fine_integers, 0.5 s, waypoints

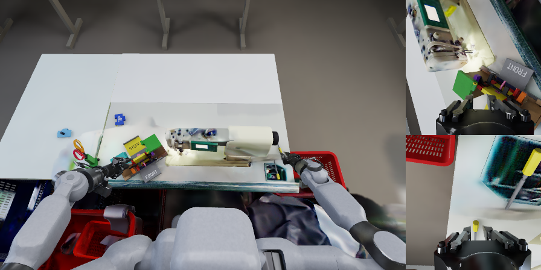R 506 -434 26, 66 15 -73, -21 98 0, 22. L 369 329 246, 56 -32 -77, -66 39 -64, 23. Camera 59 -20 1171, 43 3 -90, 2 -100 -2
50636,-43408,2642,-2517,23837,1042,2151,36932,32893,24631,-13273,23157,-8428,2339

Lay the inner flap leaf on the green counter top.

50657,-43502,2641,-2474,23844,1003,2199,41788,35638,21791,-11340,23393,-6623,6983
